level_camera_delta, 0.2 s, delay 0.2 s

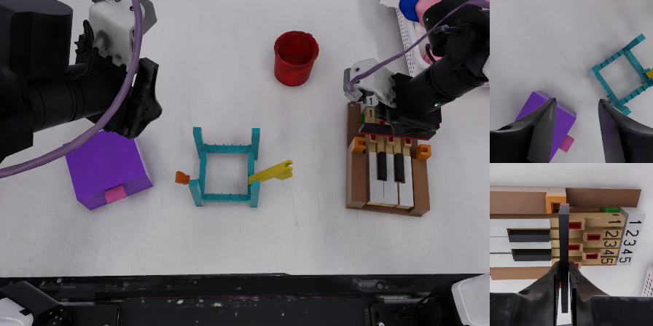R 267 583 321, -31 95 8, 11 -5 99, 8. L -138 455 292, 44 63 64, 83 0 -56, 44. Camera 699, 1 92 40, 100 -1 0

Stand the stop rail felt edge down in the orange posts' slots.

R506507492495502499492 L500500500500500500501
